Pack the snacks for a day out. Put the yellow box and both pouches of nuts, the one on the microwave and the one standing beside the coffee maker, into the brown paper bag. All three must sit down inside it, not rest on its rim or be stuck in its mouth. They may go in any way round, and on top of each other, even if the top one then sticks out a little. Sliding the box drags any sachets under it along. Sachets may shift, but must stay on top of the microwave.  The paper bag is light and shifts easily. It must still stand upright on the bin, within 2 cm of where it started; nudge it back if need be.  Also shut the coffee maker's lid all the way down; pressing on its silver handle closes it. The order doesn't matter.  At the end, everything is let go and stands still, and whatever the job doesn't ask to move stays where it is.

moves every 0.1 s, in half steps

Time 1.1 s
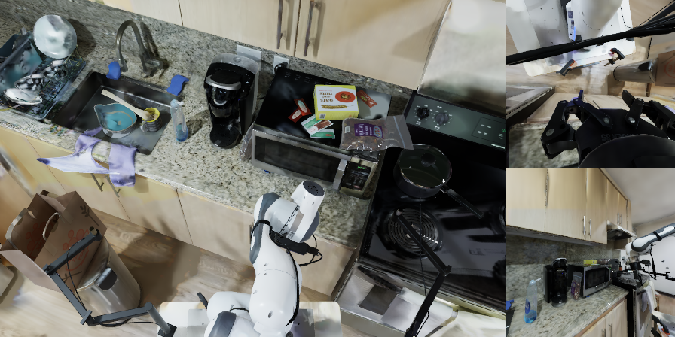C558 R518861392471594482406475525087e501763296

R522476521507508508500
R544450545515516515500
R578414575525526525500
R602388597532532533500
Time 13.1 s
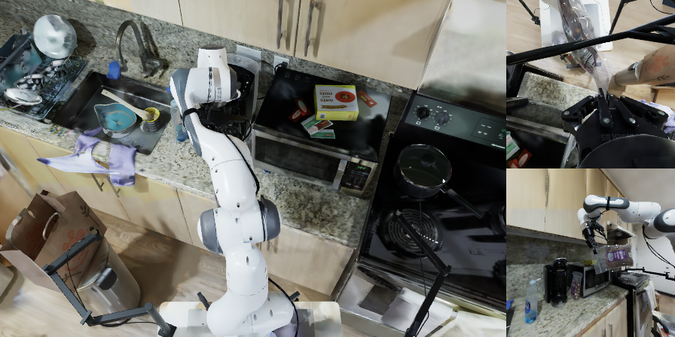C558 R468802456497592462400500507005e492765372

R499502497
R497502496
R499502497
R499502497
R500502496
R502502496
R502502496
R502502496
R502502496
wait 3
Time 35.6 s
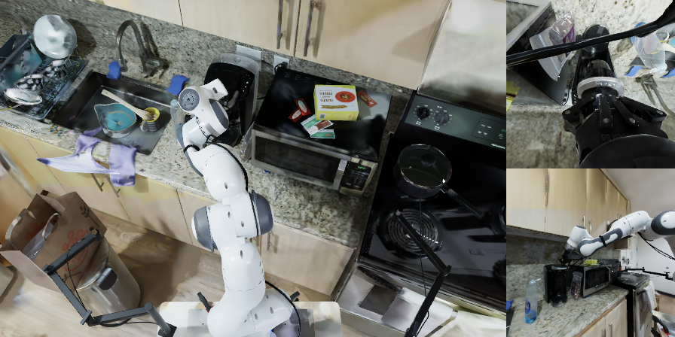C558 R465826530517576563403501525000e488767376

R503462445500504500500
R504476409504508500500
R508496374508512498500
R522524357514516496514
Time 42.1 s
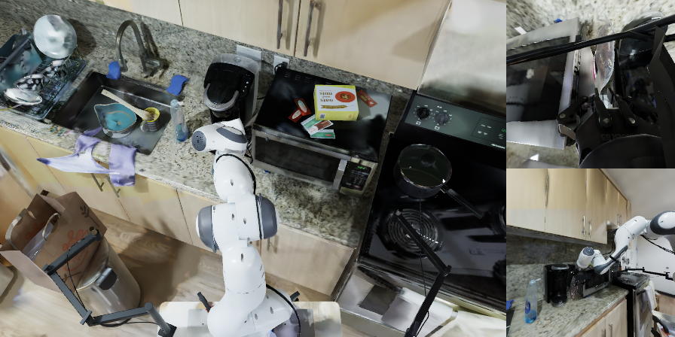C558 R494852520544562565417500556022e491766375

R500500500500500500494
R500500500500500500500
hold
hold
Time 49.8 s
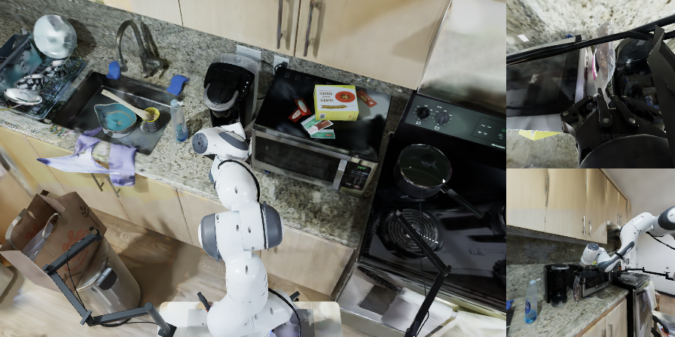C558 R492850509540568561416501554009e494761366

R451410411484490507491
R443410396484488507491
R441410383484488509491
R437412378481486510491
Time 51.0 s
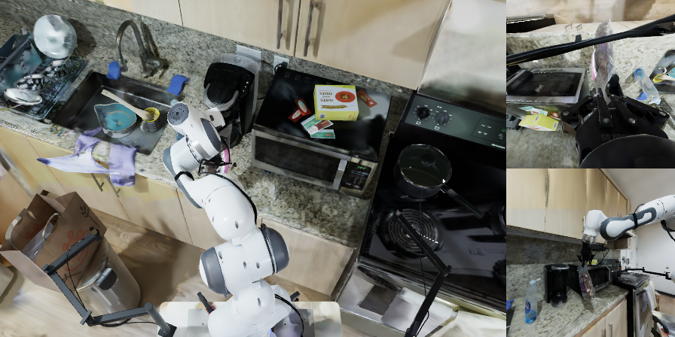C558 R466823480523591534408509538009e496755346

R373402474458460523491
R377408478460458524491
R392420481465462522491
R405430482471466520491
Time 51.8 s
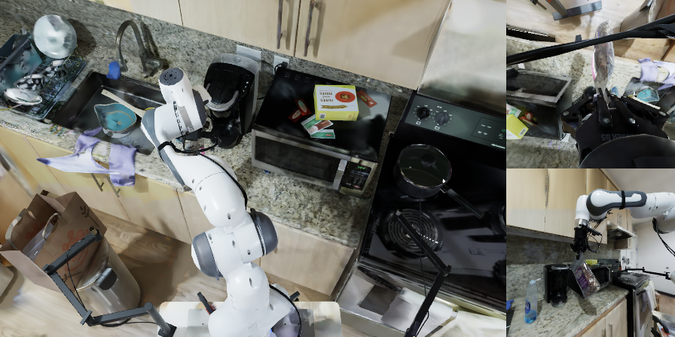C558 R450811477507599515402505517009e490758357

R467468482495490509491
R468468480497490510491
R473470483498492508491
R482480488500494504491
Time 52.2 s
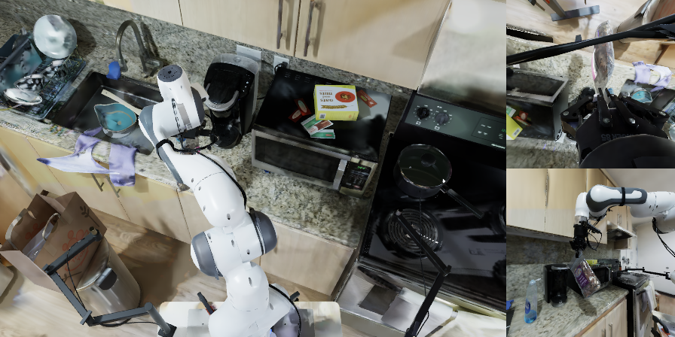C558 R446808476503599513401502513009e489758357

R493490492
R501498494
R505502496
R506502497
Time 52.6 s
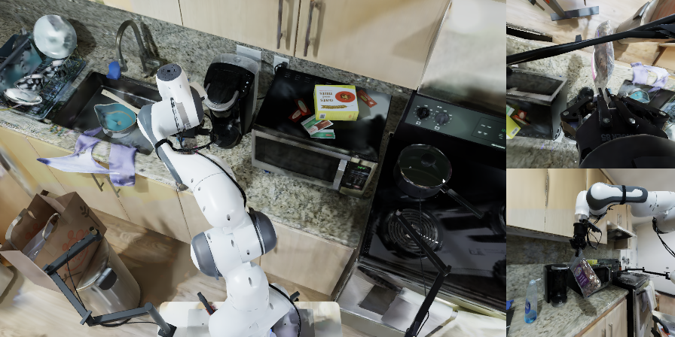C558 R445807476503599513401501512009e489758357

R504502497
R502502496
R500502496
R500504496
R500504496
R499504497
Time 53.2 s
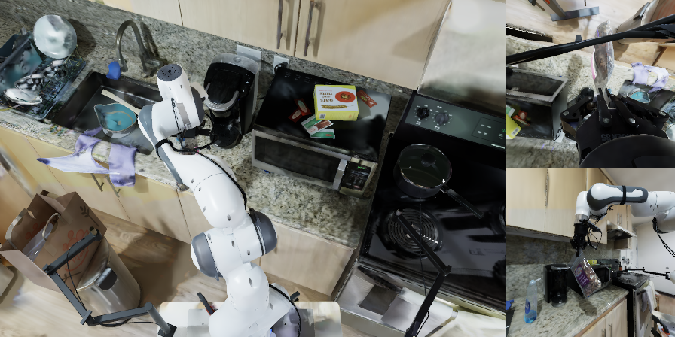C558 R446807475503599513401501512009e490758357

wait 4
R498498504
R498498504
R500498504
R461496497502504501491
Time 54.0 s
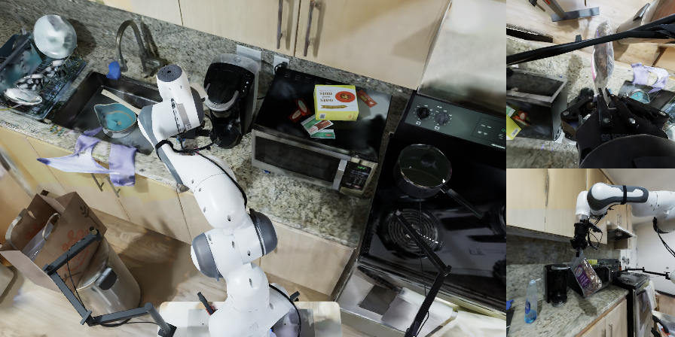C558 R446807475503599513401501512009e489758356

R422492489504506502491
R368486478507510504491
R330480473509512505491
R310476471511514506491
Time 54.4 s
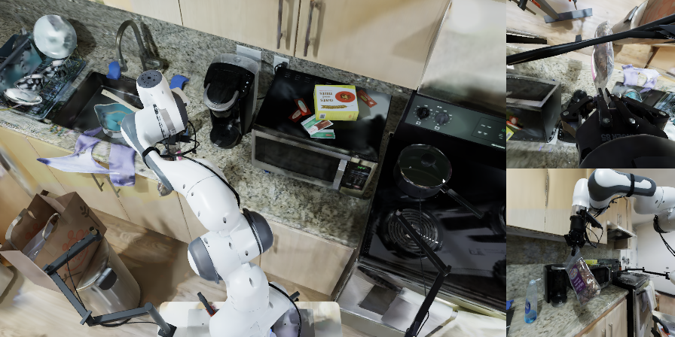C558 R427805468500599515401498514009e487758356

R309476475511516504491
R313480479513518505491
R315482483515518506491
R316482481516518509491
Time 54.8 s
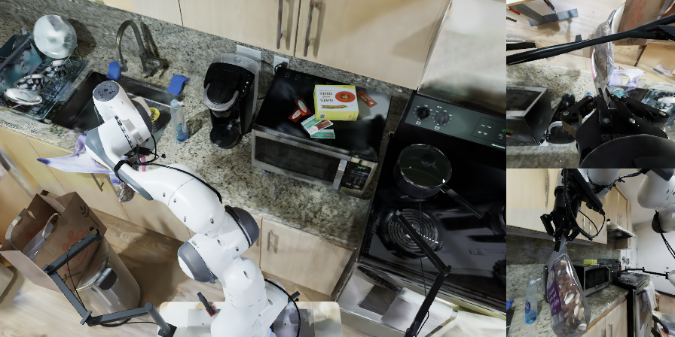C558 R399802459496598520402492519009e479761358

R313482479516518509491
R314482473518520510491
R311484469518520512491
R312488465520518513491
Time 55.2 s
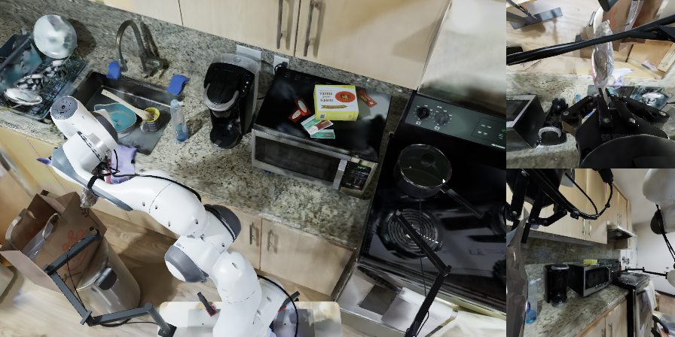C558 R372800450492596527404485524009e469765360

R314492461521518516491
R323500457521518516491
R329508454520518513491
R349526451518514508491
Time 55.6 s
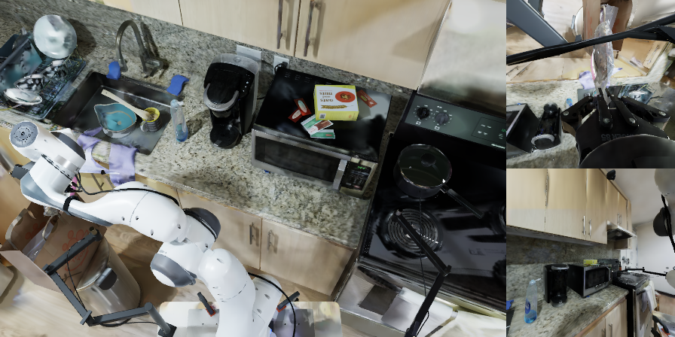C558 R347800439487593535407477527009e457771359

R362542447519512503491
R386566451518512496491
R401580455518510492491
R420592463518510487491
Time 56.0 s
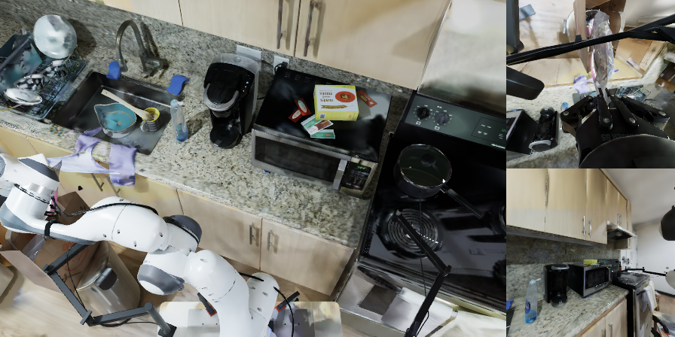C558 R330810427489590541407476528009e446779357

R434598471518510485491
R448598478518510485491
R458594481516510484491
R465588485518510485491
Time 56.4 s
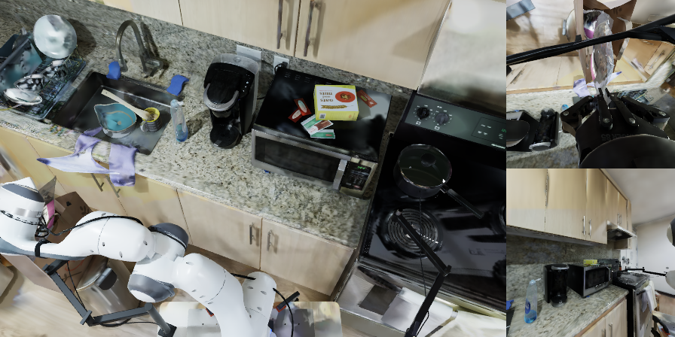C558 R322826420496589546406482528009e438787354

R470584488518508485491
R474574490517508486491
R479566493516508488491
R486538501514508492491
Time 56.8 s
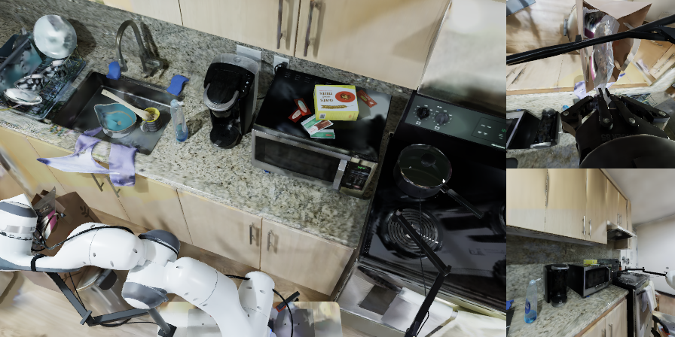C558 R317838416502587550405486527009e432793352

R495516509512506495491
R501498514511506497491
R505490516508506498491
R505490516508506498491
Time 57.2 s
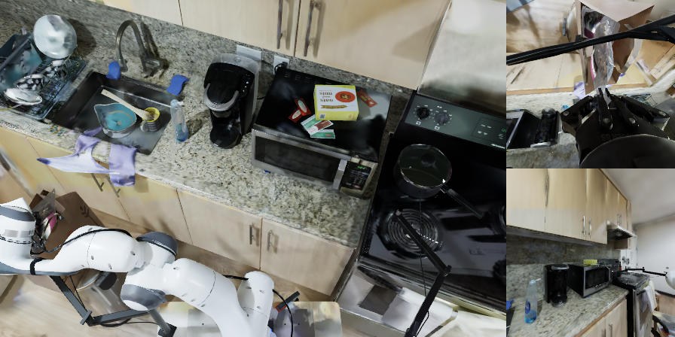C558 R316840415502586551405486527009e431795352

R506494515508506498491
R505498512508506498491
R501502507505504498491
R499504502
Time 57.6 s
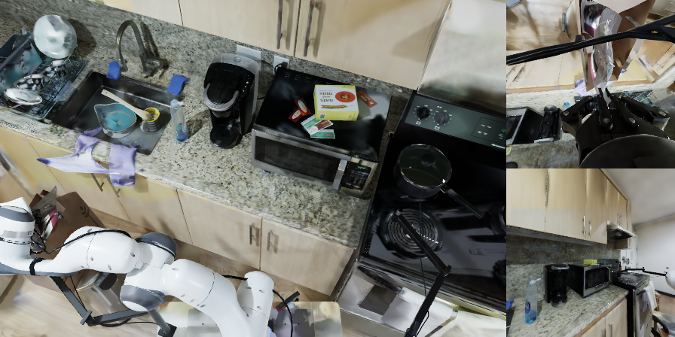C558 R317839417504584554405486529009e430796352

hold
hold
hold
hold
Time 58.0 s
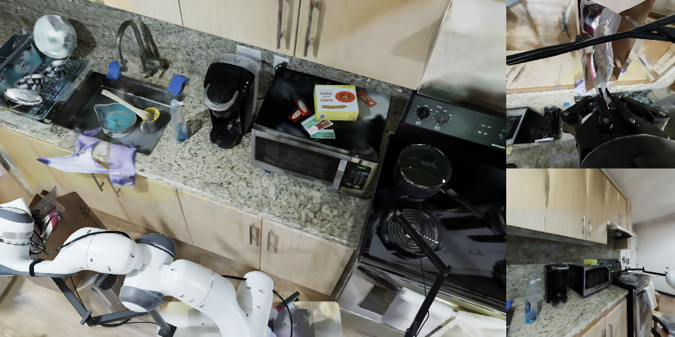C558 R317840417505584555405486530009e429798351

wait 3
R495526488503500495491
R488550475509500491491
R481572464513498489491
R475584459516498488491
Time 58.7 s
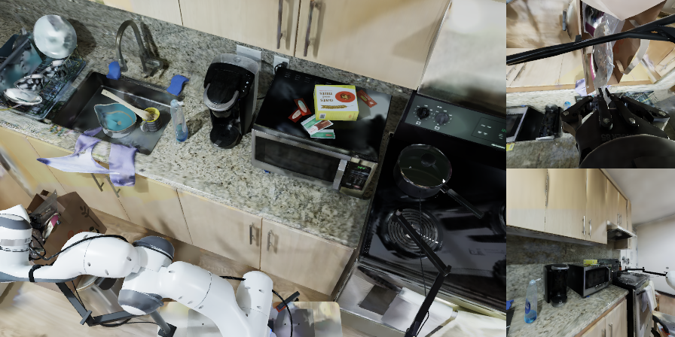C558 R316845414508582557405489529009e428800349

R476584460518498487491
R479576463517500489491
R483566468517500489491
R486560472516500491491
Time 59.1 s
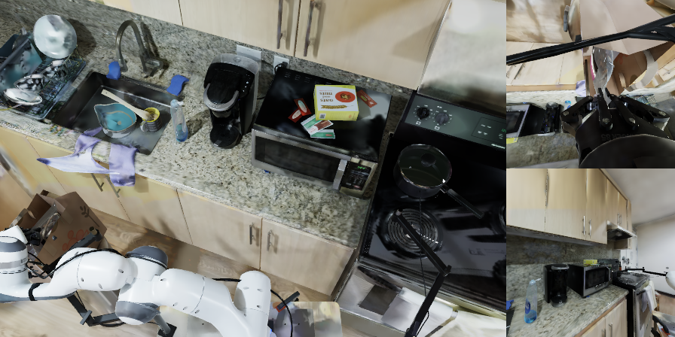C558 R313858407512576564404493527009e424808345

R492556482510502494491
R496554491504502497491
R499538502498504499491
R502522508e494524506
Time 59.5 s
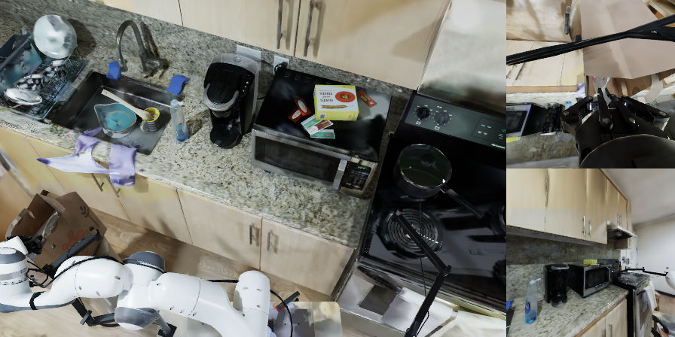C558 R313865404514574566404494528009e422812343

R500510509
R501506507
R500504504496500500514
R501506503496500500512
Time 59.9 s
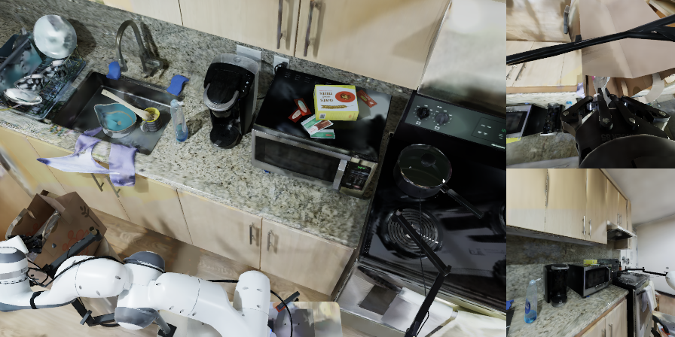C558 R312865405515574566404493529013e421813344

R502506501496500500512
R503512499
R501506498499498497500e498504499
R499492497504496497500e499498493
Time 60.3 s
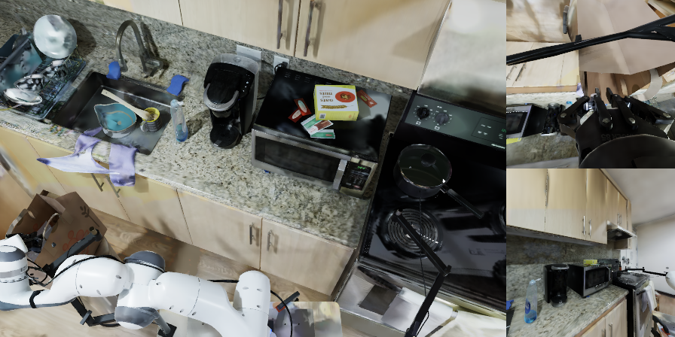C558 R312864406514574565405493529021e422813344

R501462510500496500500
R504432525494496503500
R503420536488496509500
R503420540482496513500e525444530
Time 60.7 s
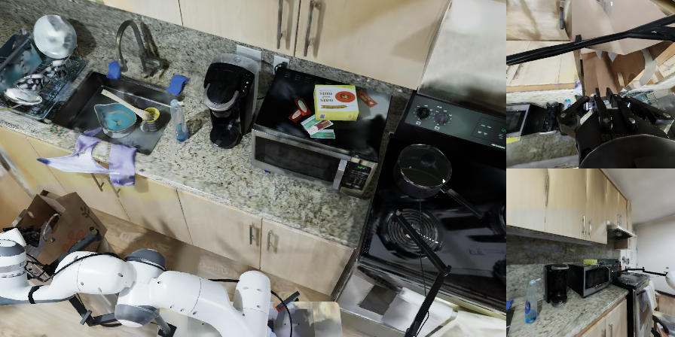C558 R312856410512575566405489529021e423811346

R498436533470498522500
R489450524460500528500
R483458518451502535500
R481460517446504541500
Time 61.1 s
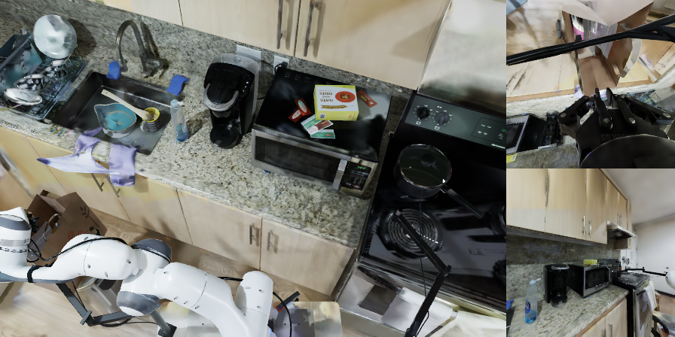C558 R312847415505584554407483534021e425806351

R481460517442508543500
R482456515441508545500e537466561
R484456512445510543500
R482458508448508540500e534476551
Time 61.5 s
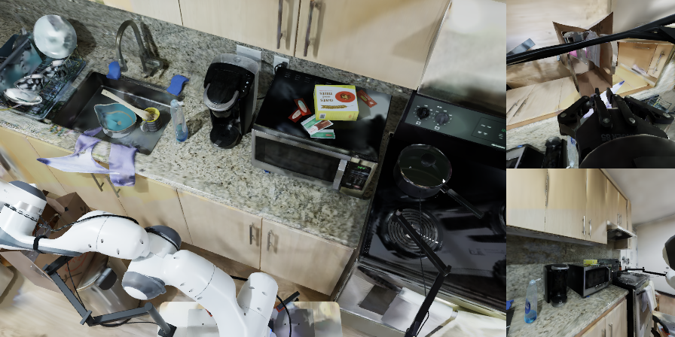C558 R311840420487595527415475547021e431801361

R484468500457506533500e527482538
R482476495465506526500
R483486489477502517500e512492516
R483494486487500511500
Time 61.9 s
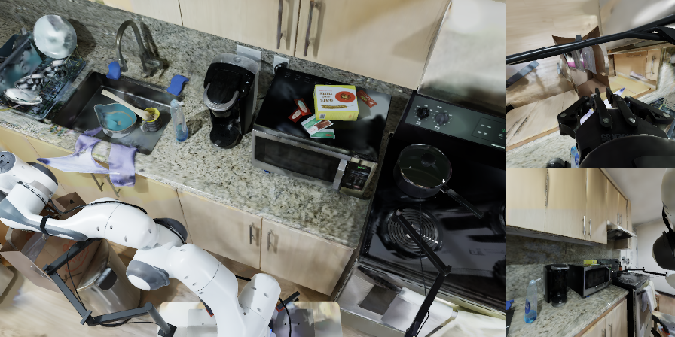C558 R311835422477596513421474555021e434800366

R484500484492498507500
R484502484494498506500
R486504488494498506500e503494499
R488504489494498506500
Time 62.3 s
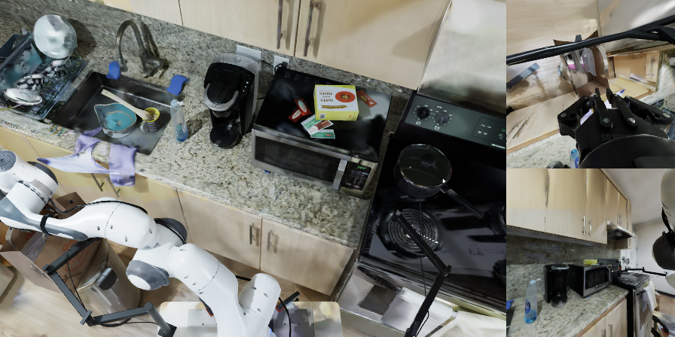C558 R310835420475596510421474555021e434800366

R489504494
R496506500
R499506502
R502504501
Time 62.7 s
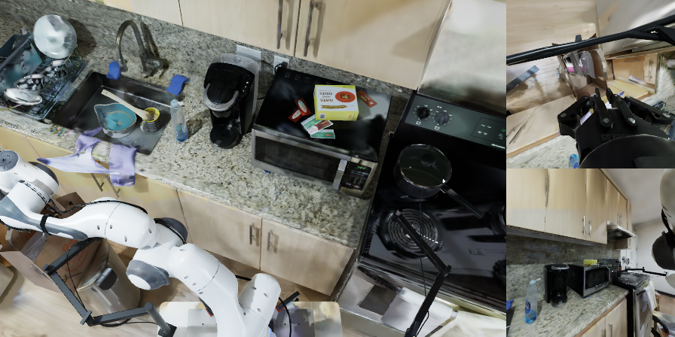C558 R309836420473596509421473555021e434800366

hold
R504496497
R505494496
R504494497
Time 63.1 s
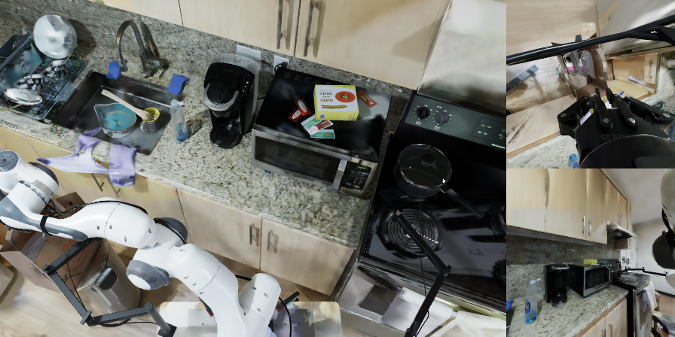C558 R309836420473596509421472555021e434799366

R504496497
hold
hold
hold
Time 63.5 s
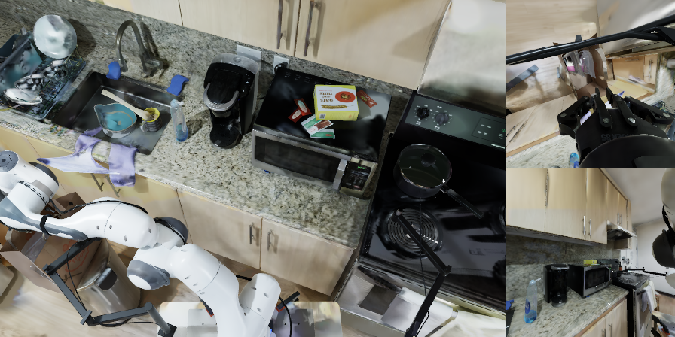C558 R309835420474596510421473554021e434798366

hold
hold
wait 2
R528492524500498496500
R558484548499494493500
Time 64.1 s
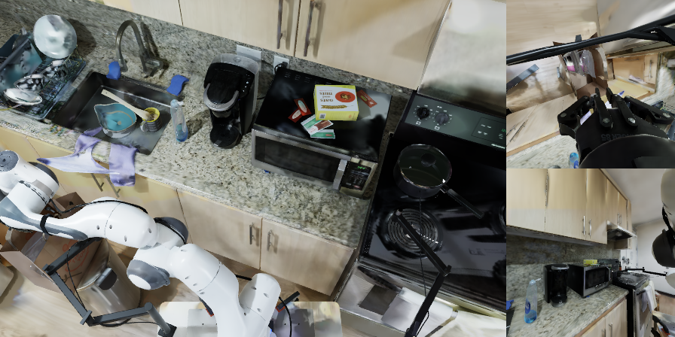C558 R309836420474596510421473554021e434798366

R604472577500488488500
R642464594498484483500
R670460598496482482500
R682460588495482479500
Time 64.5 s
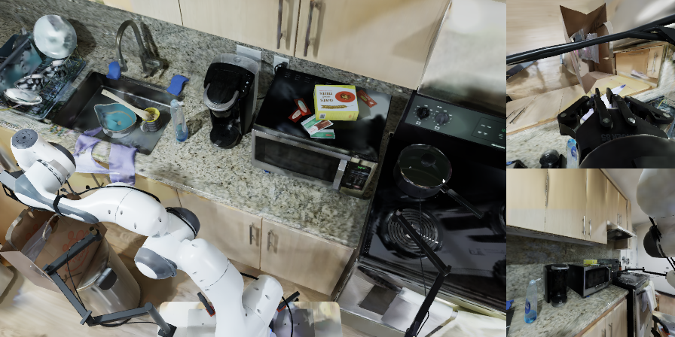C558 R324831436477597510417475550021e442791371

R685464574495482479500
R684468564494480481500
R683472557496480482500
R685474554497480485500
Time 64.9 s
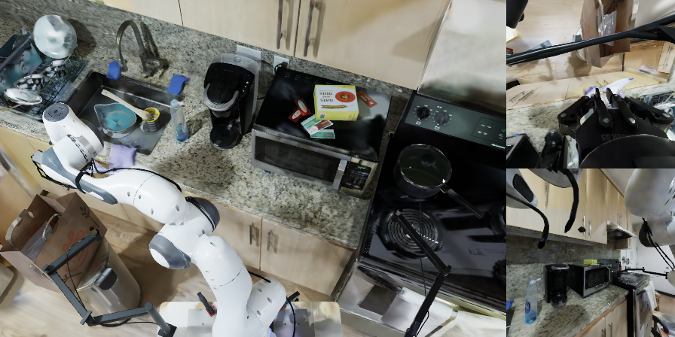C558 R350825451484598508412482543021e455780374

R686476552499482486507
R688476548499482486507
R689476547500482488512
R686476543500482488507
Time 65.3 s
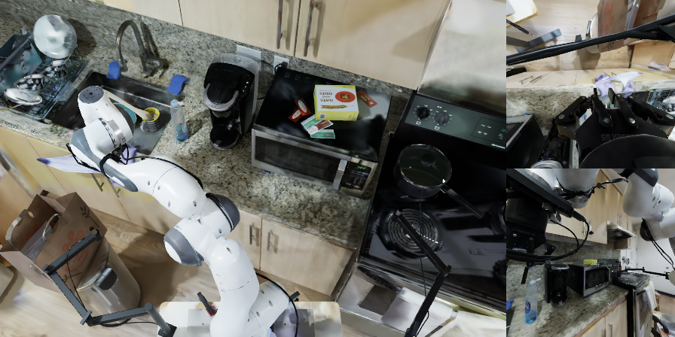C558 R381821465489599508407487536033e469771372

R687476541500482491511
R684478539502482492506
R682478538503482495512
R678478538505482496507
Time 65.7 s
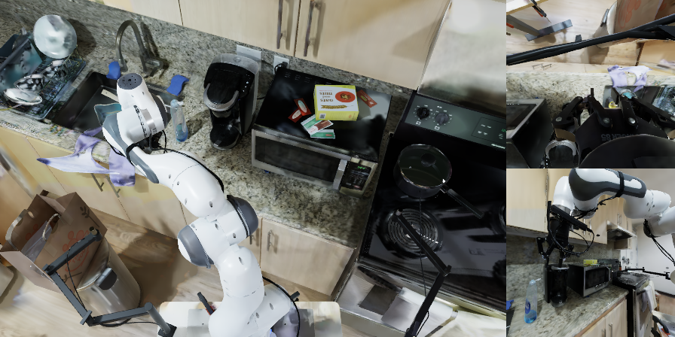C558 R406818473492599508405489530043e479765368

R675478539508482498511
R672478540510482499506
R670480539512484500513
R670480539512484500508
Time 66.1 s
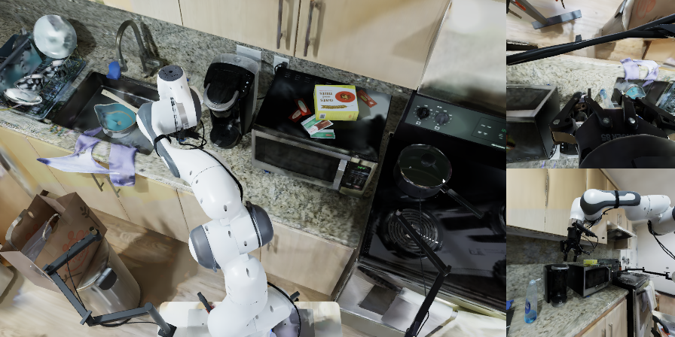C558 R439814481492599512403489523058e488760362

R669482538514484499514
R669482538514484499507
R668482535517484498512
R668480535517482498506
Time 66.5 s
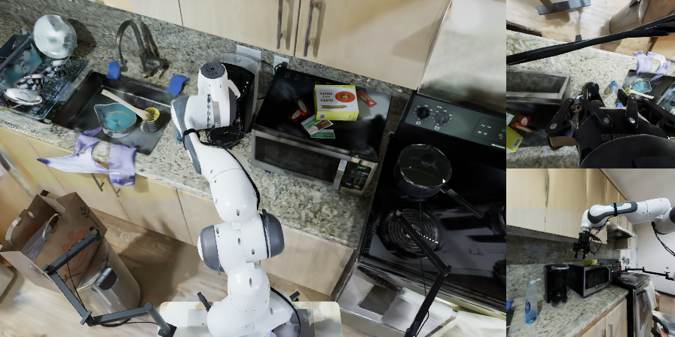C558 R468812487491598518402488517073e495758358

R669480533520482497508
R668480531520484497500
R669480529523484496500
R667482528523484495500
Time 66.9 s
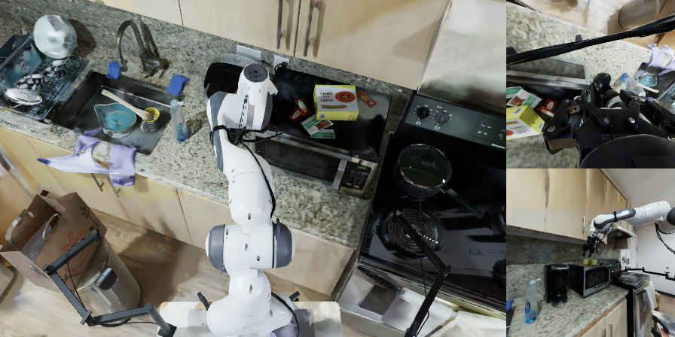C558 R497809492491596526401487511079e500757354

R667482528524486493500
R668482526524486493500
R669480524524486490500
R669480524525486488500
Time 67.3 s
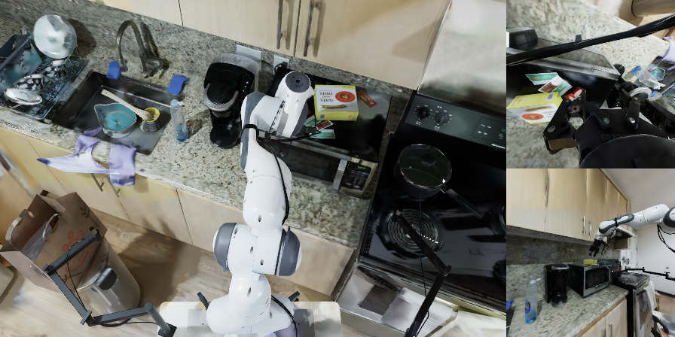C558 R526807494491592537401488506079e504757353

R670480523527488485500
R667482523528488483500
R653484525526490482500
R639488526523490483500
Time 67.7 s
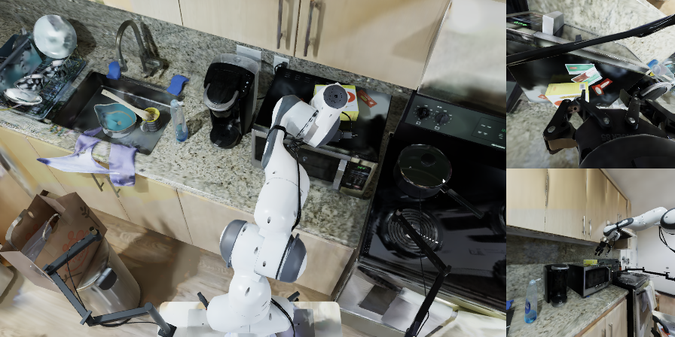C558 R554805493495587549400493503079e507757352

R606490526519492483500
R582492529515492485500
R542494532509492487500
R514494533506492489500
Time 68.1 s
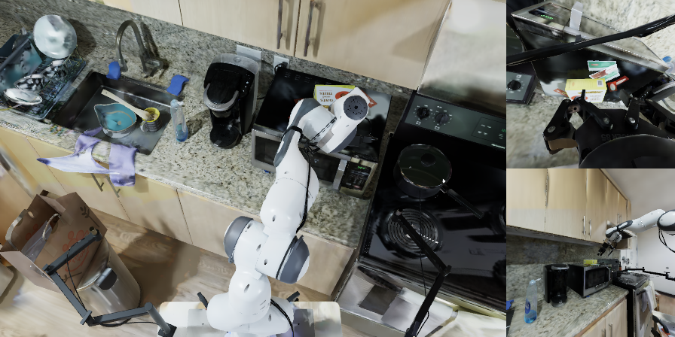C558 R567804493498583555400496502079e509757353

R496494532503492490500
R492494532500494491500
R491494529499494493500
R491494529499494493500
